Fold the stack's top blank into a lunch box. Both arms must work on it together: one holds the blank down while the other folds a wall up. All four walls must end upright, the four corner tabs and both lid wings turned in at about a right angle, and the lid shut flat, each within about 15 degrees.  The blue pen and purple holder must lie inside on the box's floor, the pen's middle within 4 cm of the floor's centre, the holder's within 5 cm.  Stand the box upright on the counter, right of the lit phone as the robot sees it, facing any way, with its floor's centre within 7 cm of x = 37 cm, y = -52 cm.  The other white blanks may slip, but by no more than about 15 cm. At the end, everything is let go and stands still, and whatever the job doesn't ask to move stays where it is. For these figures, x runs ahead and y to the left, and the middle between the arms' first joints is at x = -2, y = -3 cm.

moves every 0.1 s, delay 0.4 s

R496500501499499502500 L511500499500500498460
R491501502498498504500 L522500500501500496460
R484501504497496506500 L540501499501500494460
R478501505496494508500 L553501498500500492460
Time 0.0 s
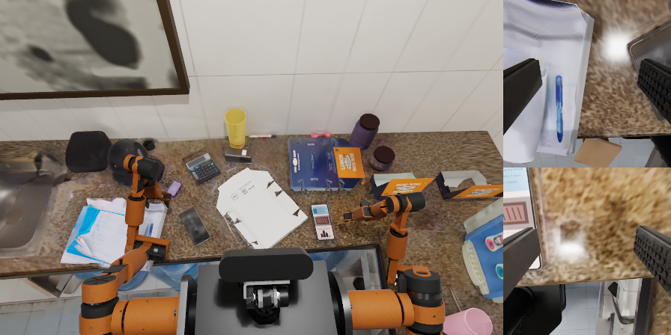C558 R600793374498597525600502502074e621775314 L398789385501600500600499504073e397762334

R476501506495493510500 L560501497500500491475
R475502506495494510500 L561502497501500491490
R475502506495494510500 L562502497501500491500
R475501506495493510500e494496511 L561501497500500491500
R476501507494493510500e494496511 L561501497500500491500e520503493
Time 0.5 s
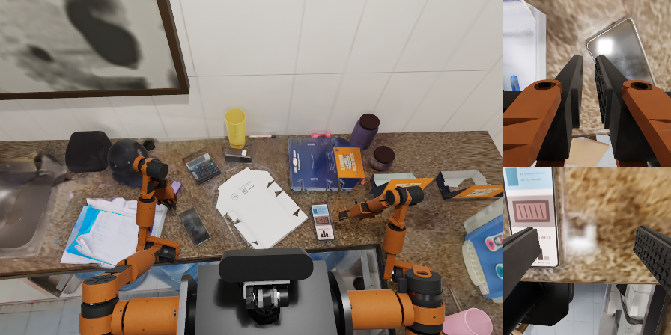C558 R593794375487597519599512510074e619774318 L416789384510600500599490504005e406764334

R476501507494494510500 L561501496501500491500e514504492
R475501506495494510500 L560501496501501491500
R475501506495493510500 L561501496500500490500
R475501506495494510500 L562501496500500490500e514503492
R475501506495494510500 L561501497500500491500e507503494
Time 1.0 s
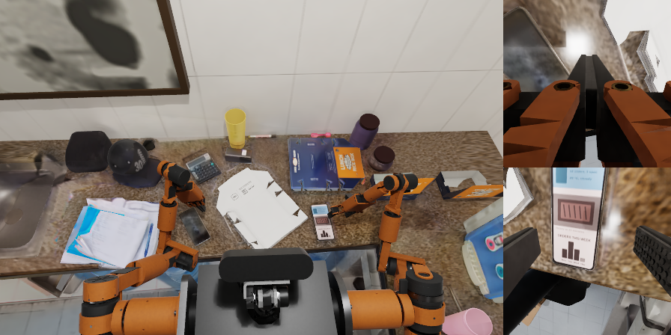C558 R579794378467594503593532520074e613772324 L450791383526597501596474504000e423766330

R475502506495493510500 L560501497501500491500
R475501506495493510500 L560500497501499491500
R476501506495494509500 L560500496500500491500e508501495
R476501506495494509500 L558500497500500491500e501501499
R481501505496496507500 L543501498500500493500
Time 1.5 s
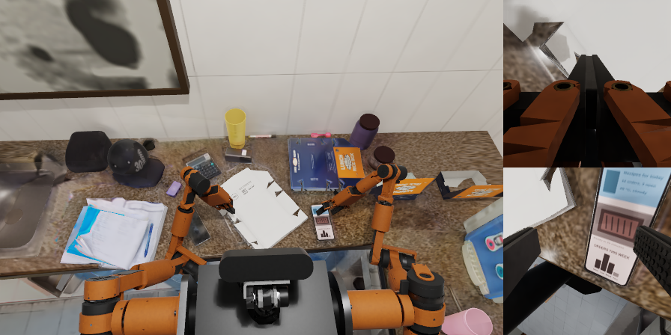C558 R566795380451586488582550527074e608770330 L482792381542591502591458503000e431768326

R487500503497497505500 L531500499500500495500
R493500501499498503500 L516499501e494500504
R497500501 L505498502e490500506
L500499503
L501498502
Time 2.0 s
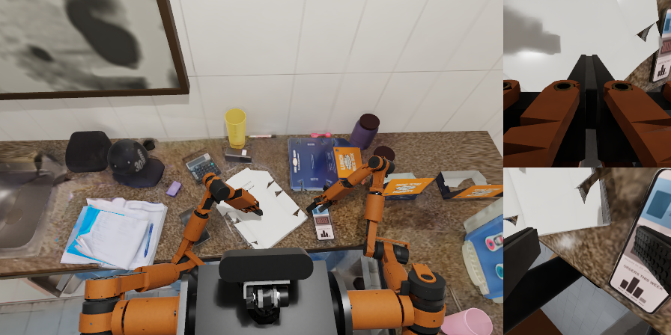C558 R556795383442578476572563529074e604767335 L507793380553585501585447503000e436768323

L502497502
L502498503
L501499502
hold
hold
R499505500 L500506501
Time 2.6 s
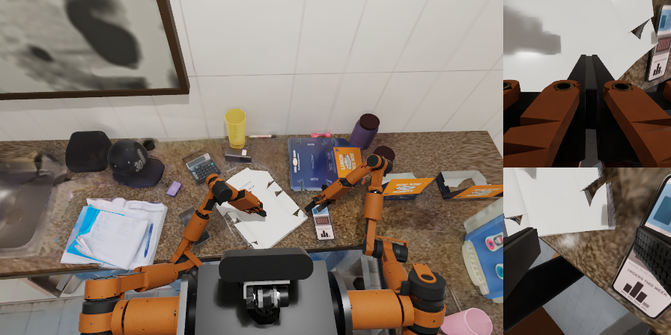C558 R555795383441577475571564530074e603767336 L508793379554584501584446503000e434769324

R499510500 L500513502
R497518500 L500524503e476506502
R496524500 L500532503e469507503
R495522498 L497531503
R494518498 L498527502
R493509496 L498519501e481502503
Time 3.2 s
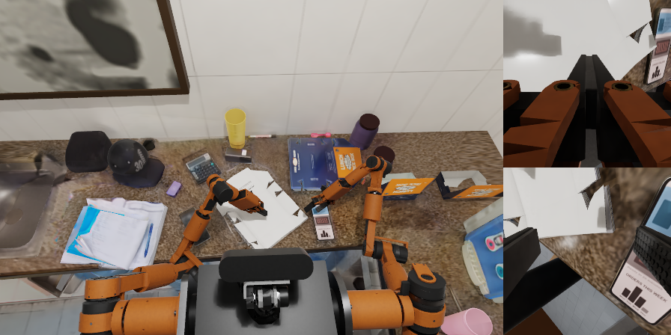C558 R555799383441577476571564530074e603768334 L509797381555584502584445503000e432769324

R493502495 L497513500e477499508
R494500496 L497508501
R495499497 L499505501
R497499498 L499503500
Le493499504
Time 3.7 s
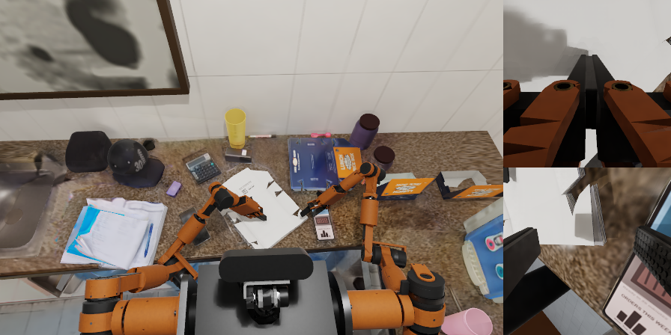C558 R552806382441577476571564530074e602770331 L508810381554584502584446503000e422772324

Le493498504
hold
hold
hold
R500499499 L500501500
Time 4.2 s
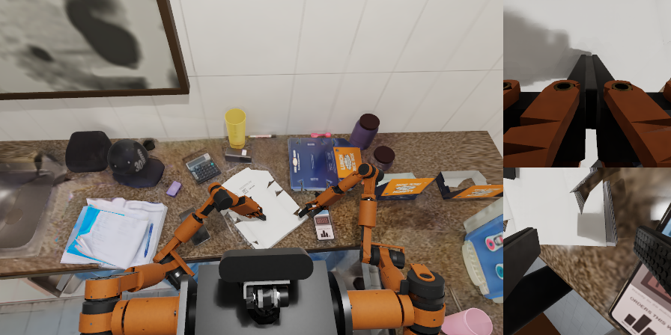C558 R550806381441577476571564530074e601771331 L508811382555584502584445503000e419771325

R499498498 L500503500
R497498497 L500503500
R495497496 L499504500e489497506
R495497495 L499503500e487496508
R495498496 L498502500
R494497498 L499502499
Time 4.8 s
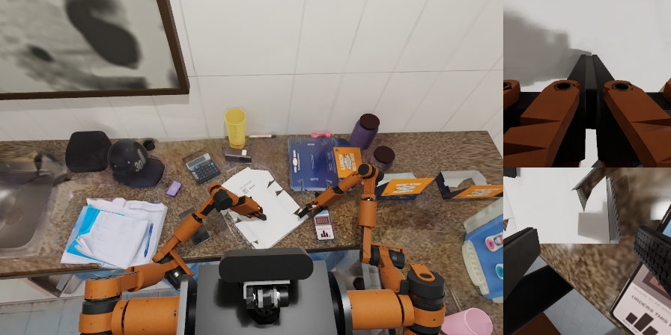C558 R550806381441577476571564530074e600771330 L509811382555583502583445503000e418771326

R494496499 L499502499
R493494500 L498502499e492497505
R493493502 L498502499e491496506
R490490502 L498502500
R488488500 L499502499
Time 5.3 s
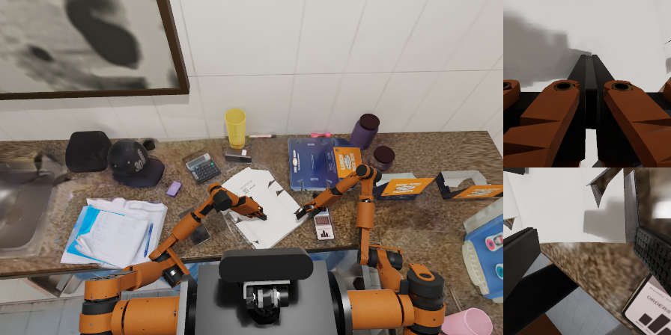C558 R547804379441577476571564530074e598771330 L509811382556583502583444502000e415770328

R485488497 L499502499
R482489494 L499502499
R482492492 L499502499e494497505
R483495491 L498502500e493497505
R488498493 L498501500
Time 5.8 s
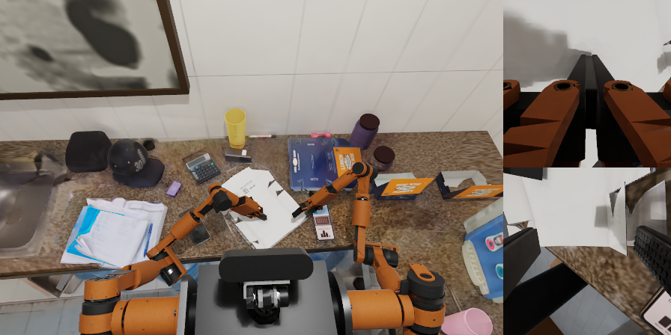C558 R541799378441577476571564529074e594771331 L509811382556583502583444502000e413769329

R492499495 L499501499
R502500496 L498502499
R509501497 L498502500
R515503492 L499502499
R518504487 L498502499
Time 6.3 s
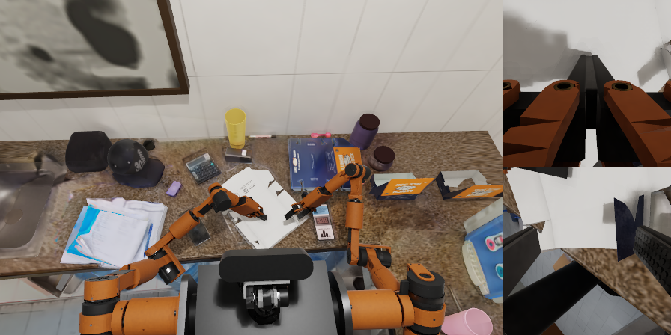C558 R534797375441577476571564530074e590771329 L509811382556583502583444502000e411768330

R511506483 L498502499
R501507482 L499502499
R492505487 L499502499
R486503493 L498502499
R486498501 L498502499e496498503
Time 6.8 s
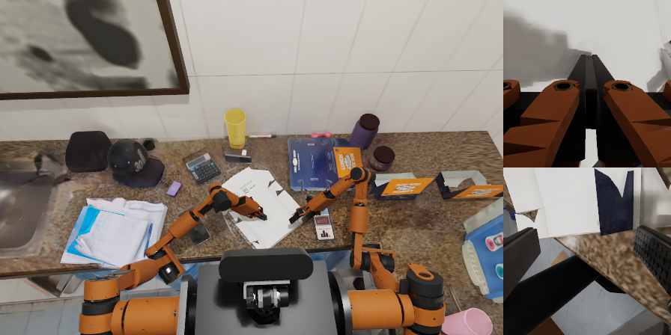C558 R540798370441577476571564530074e592774326 L509811382556583502583444502000e411768330

R489492507 L498502500
R492488510 L498502500
R493487511 L499502499
R492488511 L499501499
R492489511 L498502499
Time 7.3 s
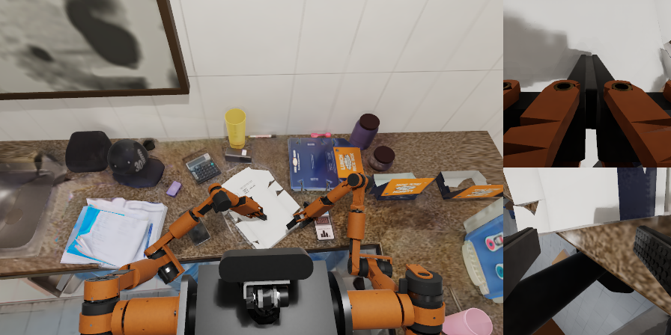C558 R536799367441577476571564530074e590775323 L509811382556583502583444502000e411768330

R494492509 L498502499
R495494507
R497497503 L499502499
L499502499
L498502499
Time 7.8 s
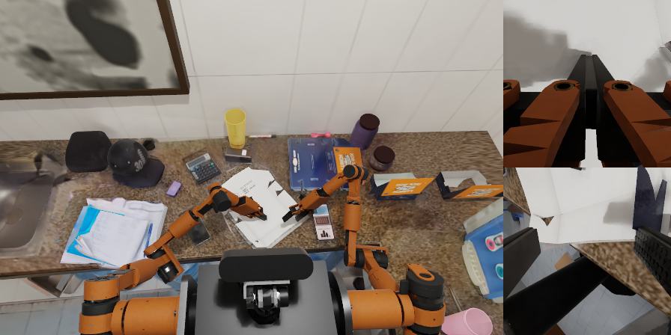C558 R531793372441577476571564530074e587772329 L509811382556583502583444502000e410768331

L498502499
L499502499
L499502499
L498502499
L498501499
R503501497 L499502499
R505501493 L499502499
R508508487 L498502499
R511515482 L498502499
R510522482 L499502499
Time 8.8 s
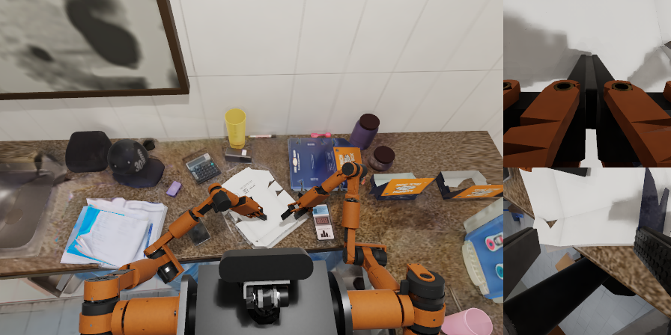C558 R531792373441577476571564530074e586772329 L509811382556583502583444502000e410768331

R508525484 L499502499
R504524490 L499502499
R500523494 L498502499
R496515499 L498502499
R495508503 L499501499
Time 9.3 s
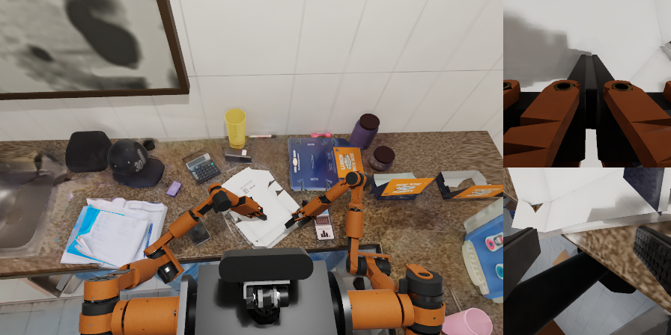C558 R535800365441577475571564530074e589776322 L509811382556583502583444502000e410768331

R494499506 L499502499
R494493508 L498502499
R493487510 L498502499
R492484511 L499502499
R490485514 L499502499
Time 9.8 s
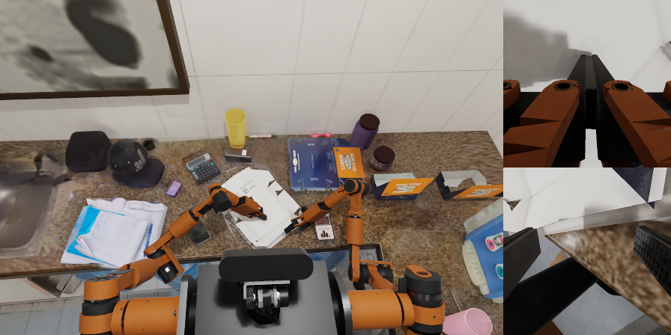C558 R534807365441577476571564530074e590777318 L509811382556583502583444502000e410768331

R489486516 L498502499
R489489516 L498502499
R489493516
R492496512 L499501499
R495498507
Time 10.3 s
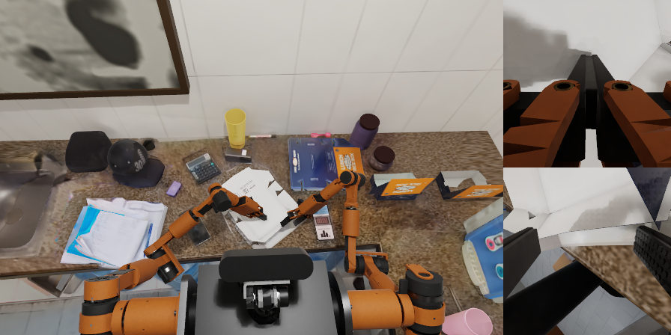C558 R529800371441577476571564530074e586774325 L509811382556583503583444502000e410768331

R503499501 L498502499
R509498497 L499502499
R520498501 L499502499
R528499507 L498502499
R533500516500502500500 L498502499
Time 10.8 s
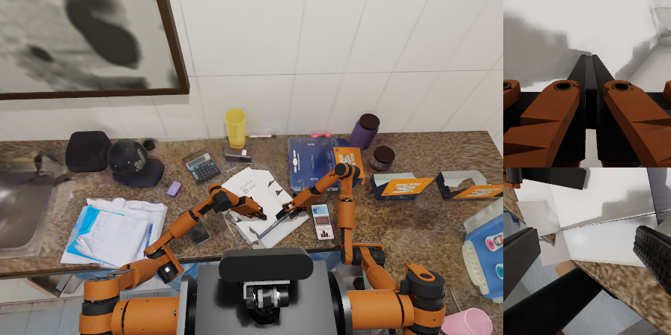C558 R526798376441577476571564530074e585771330 L509811382556583503583444502000e410768331

R534501524 L499502499
R526505529500504500500 L499502499
R517508531500507500500 L499502499
R507512533500510500500 L499501499
R500515535500513500500 L498502499
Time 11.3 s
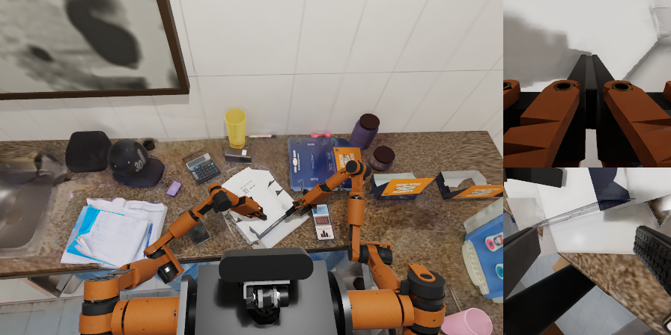C558 R540798381441577476571564529074e591769333 L509811382556583502583444502000e410768331

R495514530500512500500 L498502499
R494512525500511500500 L499502499
R492506513500507500500 L499502499
R490501503 L498501499
R492499499 L498502499
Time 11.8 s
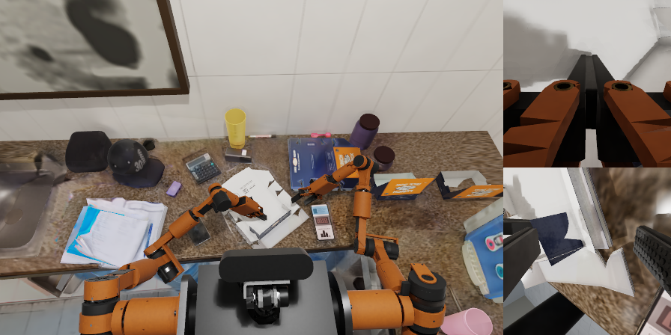C558 R543804399438577488576564515074e595766337 L509811382556583502583444502000e410768331

R494498498 L499502499
R497499498 L499502499
L498502499
L499502499
L499502499
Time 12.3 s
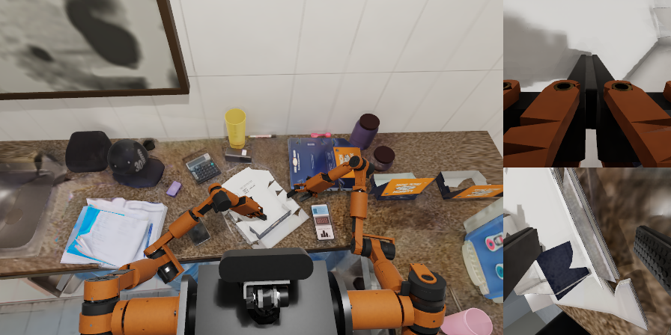C558 R539804402437577492576564510074e593766337 L509811382556583502583444502000e410768331

L498502499
L499501499
L499501499
L498502499
R499498499 L498502499
R498497498 L499502499
R495496497 L499502499
R494495495 L499501499
R494495495 L498502499
R494495495 L498502499
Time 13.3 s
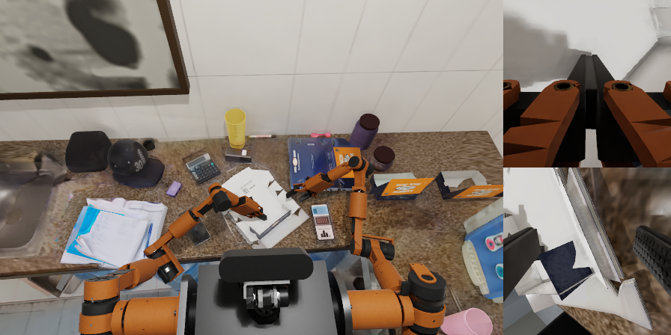C558 R538804402437577492576564510074e592767336 L509811382556583502583444502000e410768331

R494496496 L499502499
R494496497 L499502499
R494496497 L499501499
R493496496 L499502499
R492496495503499497500 L498502499
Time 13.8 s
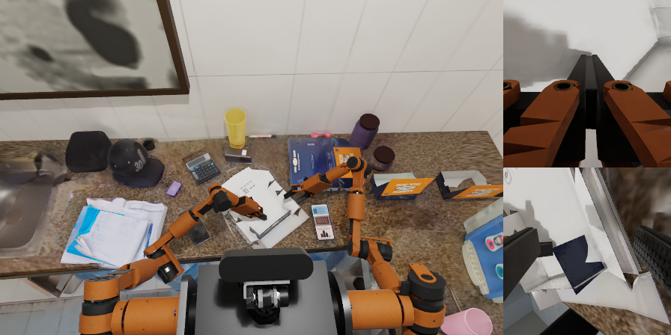C558 R535801399437577492576564510074e590767335 L509811382556583502583444502000e410768331

R492496494506497495500 L498501499
R493499492511494492500 L499502499
R494501492514492488500 L499502499
R494503492516491486500 L499501499
R495504493517490486500 L499501499
